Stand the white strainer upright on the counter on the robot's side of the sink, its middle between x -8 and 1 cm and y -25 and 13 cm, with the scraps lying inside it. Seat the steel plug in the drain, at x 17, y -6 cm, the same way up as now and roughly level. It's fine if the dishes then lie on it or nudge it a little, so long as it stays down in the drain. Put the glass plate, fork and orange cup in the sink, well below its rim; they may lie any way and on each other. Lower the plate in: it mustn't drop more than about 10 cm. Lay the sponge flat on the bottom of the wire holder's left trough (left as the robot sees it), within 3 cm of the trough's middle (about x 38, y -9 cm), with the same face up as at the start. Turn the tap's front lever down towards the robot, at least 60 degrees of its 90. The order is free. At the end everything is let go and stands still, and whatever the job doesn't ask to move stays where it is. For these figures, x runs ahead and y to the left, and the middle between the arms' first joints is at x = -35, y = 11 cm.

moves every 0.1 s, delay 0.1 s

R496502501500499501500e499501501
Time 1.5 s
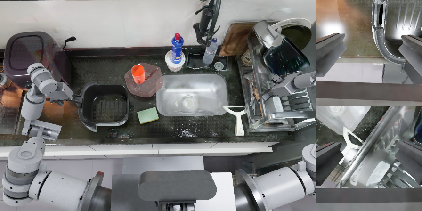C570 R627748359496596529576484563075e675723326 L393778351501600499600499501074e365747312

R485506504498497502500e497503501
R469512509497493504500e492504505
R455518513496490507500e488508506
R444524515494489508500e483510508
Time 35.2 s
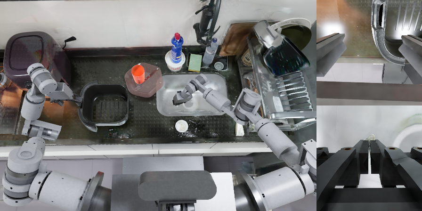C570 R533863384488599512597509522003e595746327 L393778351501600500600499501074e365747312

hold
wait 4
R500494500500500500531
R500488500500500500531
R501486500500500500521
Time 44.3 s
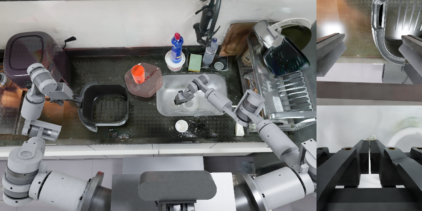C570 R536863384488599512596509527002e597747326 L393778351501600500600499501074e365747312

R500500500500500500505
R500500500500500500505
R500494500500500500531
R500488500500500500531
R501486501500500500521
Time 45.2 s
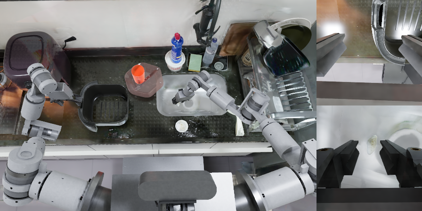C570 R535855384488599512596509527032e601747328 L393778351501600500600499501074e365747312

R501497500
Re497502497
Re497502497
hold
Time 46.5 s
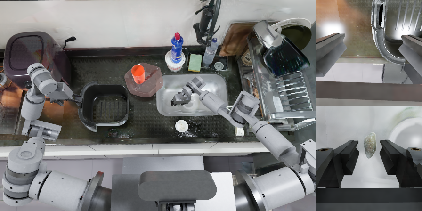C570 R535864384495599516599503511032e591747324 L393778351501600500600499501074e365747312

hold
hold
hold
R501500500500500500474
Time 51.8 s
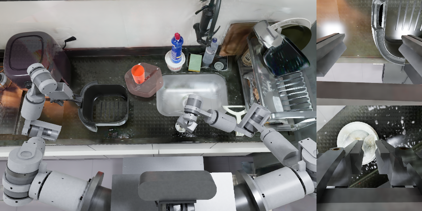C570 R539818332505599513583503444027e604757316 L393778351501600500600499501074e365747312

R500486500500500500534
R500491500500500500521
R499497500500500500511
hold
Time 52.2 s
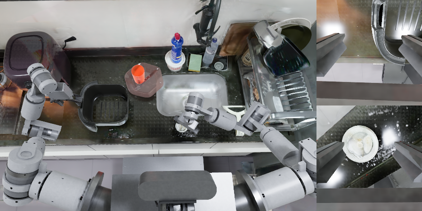C570 R539814332505599513583503444070e603756317 L393778351501600500600499501074e365747312

hold
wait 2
R504501507500502499500e502499502
R513504525501507498500e507495508
R526508548502513496500e513490516
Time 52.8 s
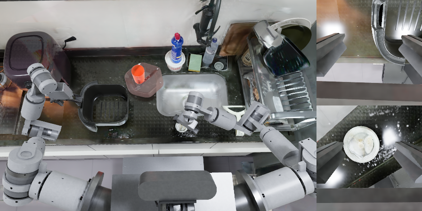C570 R540814334506599513582503442070e604755319 L393778351501600500600499501074e365747312

R540508568502519495500e518485523
R552506580503523495500e522480526
R564502585504525495500e525477527
R573497585504526496500e526475527
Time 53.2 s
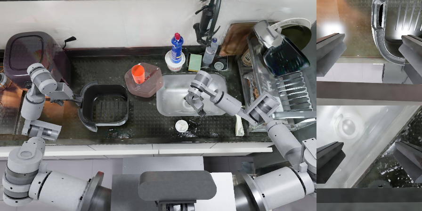C570 R558817364517598513561500421070e611748328 L393778351501600500600499501074e365747312

R577494578504526497500e526474524
R575491567504525497500e523475521
R567489553503522498500e520477517
R553490537503516499500e516482512
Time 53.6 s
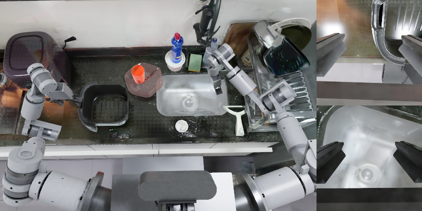C570 R586815394526596511530503405070e620739337 L393778351501600500600499501074e365747312

R532494521502509499500e511490506
R512498507501503500500e503496502
hold
hold
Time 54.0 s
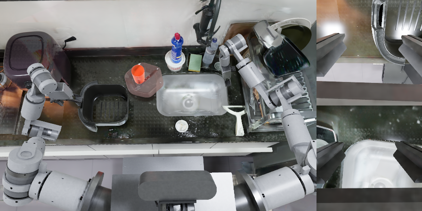C570 R601812405528595510515505401070e625734341 L393778351501600500600499501074e365747312

hold
hold
R497500509501502501500e495497503
R492501528505507504500e486491507
R488501546509511507500e480486510
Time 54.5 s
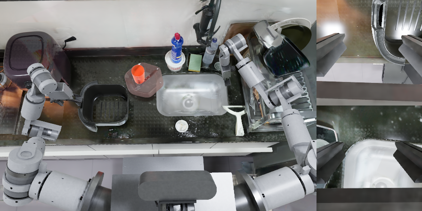C570 R600813408527596510512508401070e624733341 L393778351501600500600499501074e365747312

R487501552510512507500e475483511
R489501544509511506500e476483509
R493500527506506504500e485489506
R498500510e494495502
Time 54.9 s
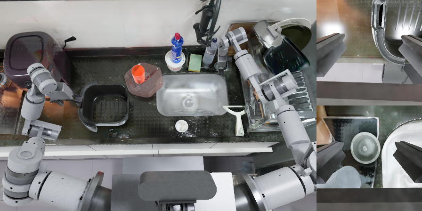C570 R595813427520596519494521402070e615727345 L393778351501600500600499501074e365747312

R499500502
hold
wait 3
R501508501e496499500
R502524502e491500499
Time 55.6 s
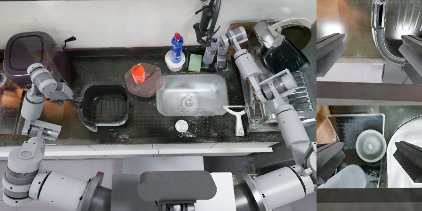C570 R595814429519596520493522403070e614726345 L393778351501600500600499501074e365747312

R502527501e489500499
R500513500e494499500
R499502500
hold
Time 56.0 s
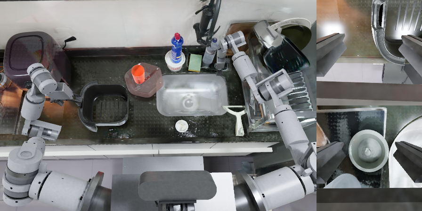C570 R596822429519596520493522403070e612727345 L393778351501600500600499501074e365747312

hold
hold
R500499501e496498501
R499498502e493497501
R498497502e492497501
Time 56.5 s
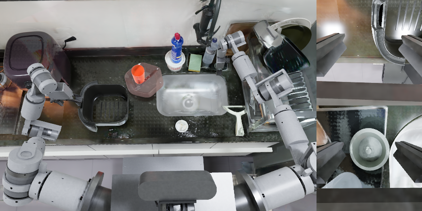C570 R595821429519596520493522403070e611727345 L393778351501600500600499501074e365747312

Re495497501
hold
hold
hold
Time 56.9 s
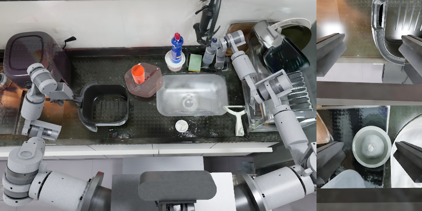C570 R595820430519596521493522403070e610726344 L393778351501600500600499501074e365747312

hold
R500500500500500500473
R500500500500500500473
R500500500500500500482
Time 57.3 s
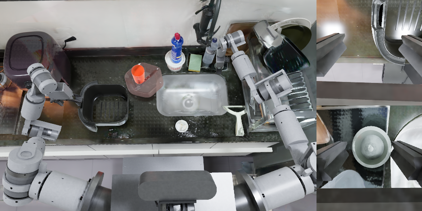C570 R595820430519596520493522403063e610726344 L393778351501600500600499501074e365747312

R500500500500500500494
R501500500500500500494
R500500500500500500493
hold
R500500500500500500504
hold
R500500500500500500490
R500498498499501500490e500499501
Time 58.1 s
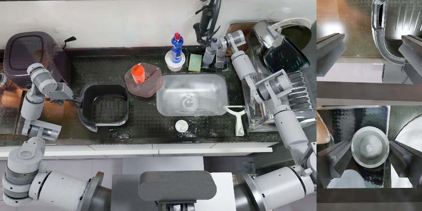C570 R595820430519596521493522403051e610726344 L393778351501600500600499501074e365747312

R500492490498502500504e507502500
R500486479497503499500e516507498
R501484470496503498500e520508497
R504486463495502497490e522509496
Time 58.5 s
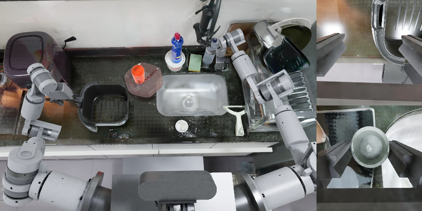C570 R594817425520596517490520402051e612727344 L393778351501600500600499501074e365747312

R505489464495501496490e519507496
R505494476497500497504e512504497
R502498491e505502499
R501500498499500500490
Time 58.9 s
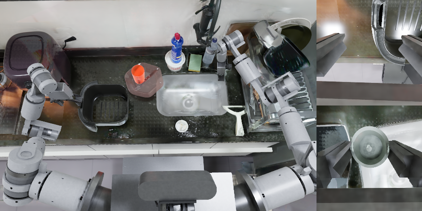C570 R596812412525596511489514402051e620730343 L393778351501600500600499501074e365747312

hold
R500500500500500500504
hold
R489514497501496500490e495508495
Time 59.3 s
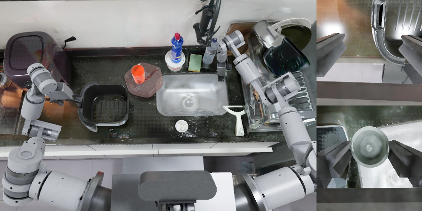C570 R596812411525596510489514402051e619731342 L393778351501600500600499501074e365747312

R461546486503486500490e483527481
R429576468504476501504e471546464
R406586449504471504500e465552452
R406574441503474506500e468545451
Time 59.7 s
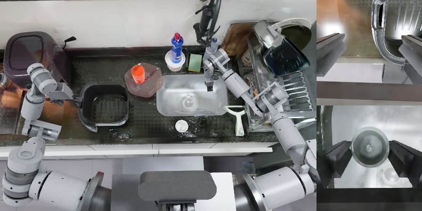C570 R575835402519596521514519403051e613742333 L393778351501600500600499501074e365747312

R435546454501483505490e479528465
R474517480501493502490e492511486
R497502497501499500504
hold
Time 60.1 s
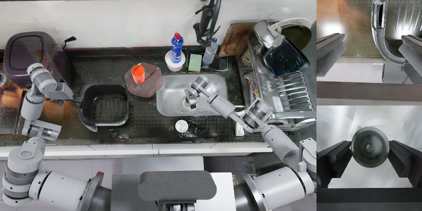C570 R552851386509596526534522408051e605754320 L393778351501600500600499501074e365747312

hold
R500500500500500500490
R499512500e495500499
R499534500500500500504e486500496
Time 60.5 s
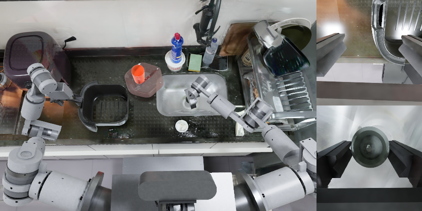C570 R553852387509596527534522408051e605754320 L393778351501600500600499501074e365747312

R500536499e485500495
R499517498e492500498
R499504499500500500490
hold
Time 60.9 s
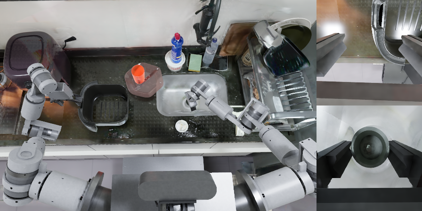C570 R554862387510596526533522408051e601754319 L393778351501600500600499501074e365747312

R500499500500500500504
hold
hold
R499500500500500500490
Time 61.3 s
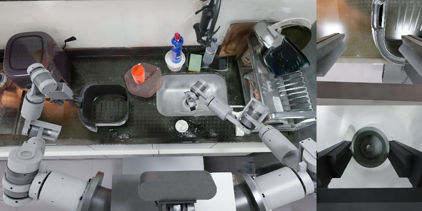C570 R554862387509596527533522408051e601754319 L393778351501600500600499501074e365747312

R500494500500500500514
R500488501500500500512
R500487500500500500509
R501486500
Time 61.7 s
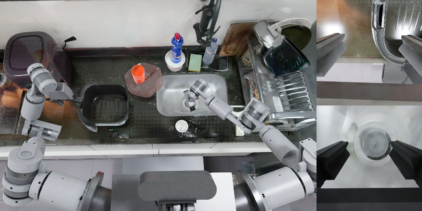C570 R553859387509596527534522409060e602754319 L393778351501600500600499501074e365747312

R500486501
R500488500
R500493500
R501498500
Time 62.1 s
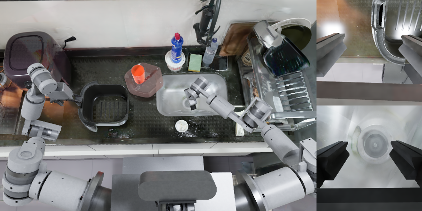C570 R553854387509596527534522409061e604754320 L393778351501600500600499501074e365747312

hold
hold
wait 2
R497498502500499500500e499499501
R492492507501494500500e499497504
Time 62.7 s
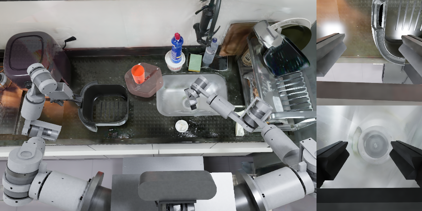C570 R553853387509596527534522409061e604753321 L393778351501600500600499501074e365747312

R485483514503488500500e499495506
R479474520504484499500e498492509
R474466524505480498500e496489512
R468460526507476498500e496488513
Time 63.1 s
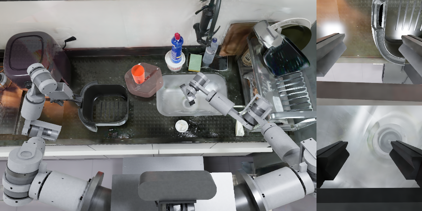C570 R545845393504595532552525419061e604751324 L393778351501600500600499501074e365747312

R465455527509474497500e496486514
R464451527510473495500e495484515
R463447526510471494500e494483516
R463445522511471494500e496482515
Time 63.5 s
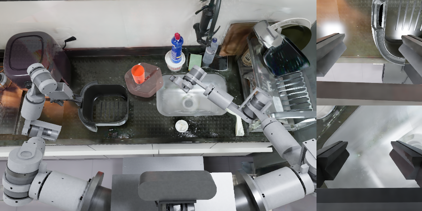C570 R530825404494590544582529451061e602744330 L393778351501600500600499501074e365747312

R463446519512472493500e496482515
R466448516512473492500e495482514
R468450512512475492500e496483512
R472454509511477492500e496484511
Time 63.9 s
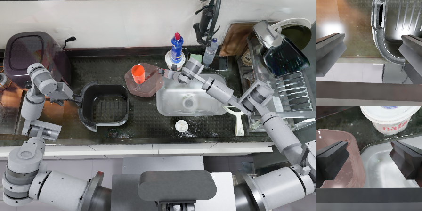C570 R515802412482582554597523496061e600737336 L393778351501600500600499501074e365747312

R476460506510481492500e497486509
R481468504509485494500e497488508
R486477502507489496500e499492505
R493487501503494497500e499495503
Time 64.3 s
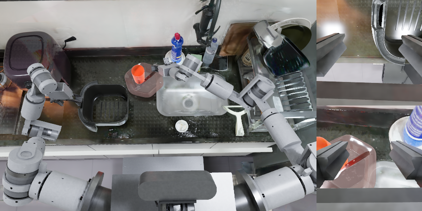C570 R505786414475576560596512526061e598732339 L393778351501600500600499501074e365747312

R498495501e499498501
hold
hold
hold
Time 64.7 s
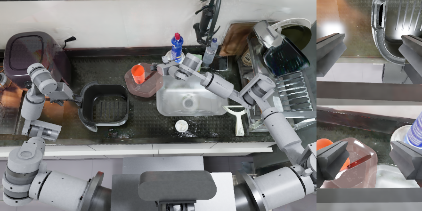C570 R504783414474575561595509530061e598730340 L393778351501600500600499501074e365747312

hold
R493501499501497500500e498501499
R476506497503490498500e492502497
R460510494505483497500e485502494
R452510491505480497500e483503493
R457508491505482497500e483502493
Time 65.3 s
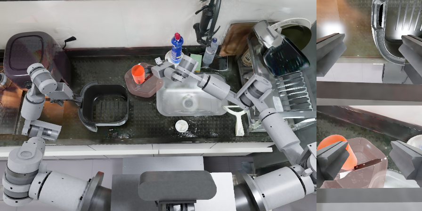C570 R492786413465573559588503548061e595731339 L393778351501600500600499501074e365747312

R472506494504489499500e490502495
R490503498502497500500e497501498
R499500499
hold
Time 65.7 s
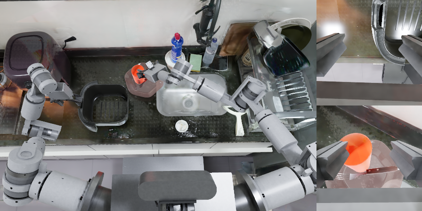C570 R482788410458571557580499560061e590732337 L393778351501600500600499501074e365747312

hold
hold
R496508504e495500498
R490524512e485501493
R489534516e478502489
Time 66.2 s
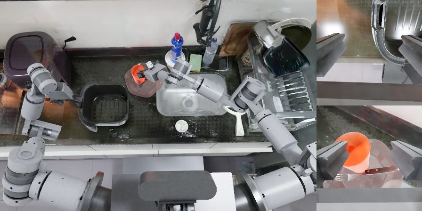C570 R481791412459571557581499559061e589732336 L393778351501600500600499501074e365747312

R492528512e482502491
R496512504e492500496
R498502499
hold
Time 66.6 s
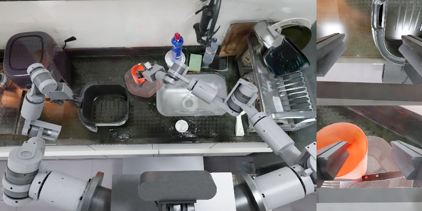C570 R480801417460571557581499559061e583732333 L393778351501600500600499501074e365747312

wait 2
R499498500e500500500
R498494499e499500499
R497493498e499500499
R499497499e499500500
hold
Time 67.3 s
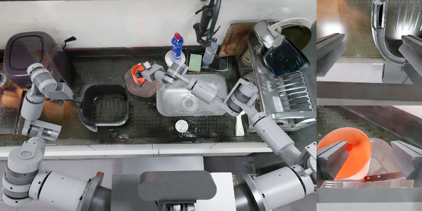C570 R478799416459571557581499559061e582732333 L393778351501600500600499501074e365747312

hold
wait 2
R500500500500500500460
R500500500500500500460
R500500500500500500460
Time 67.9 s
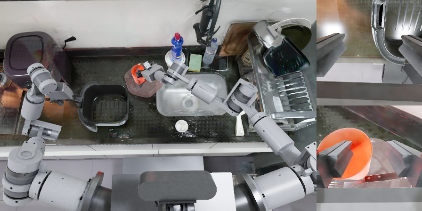C570 R478799416459571557581499559040e582732333 L393778351501600500600499501074e365747312

R500500500500500500470
R500500500500500500489
R499499500500500500495
R500500500500500500495
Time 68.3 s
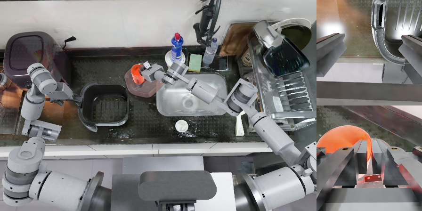C570 R478799416459571557581499559006e582732333 L393778351501600500600499501074e365747312

R500500500500500500495
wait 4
R499498497e501501500
R498493488500499499495e501504497
R499485480500498497495e501508494
R503476477501500497495e501510492
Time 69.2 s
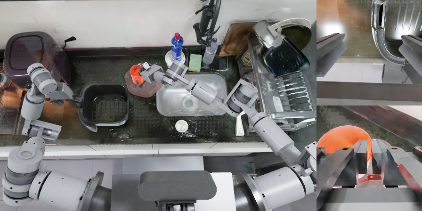C570 R477796412459571557580498560006e583733332 L393778351501600500600499501074e365747312

R511465479502502497495e502512491
R522455485503505498495e502513489
R535450493504510499495e502513489
R546450499504513500495e502512489
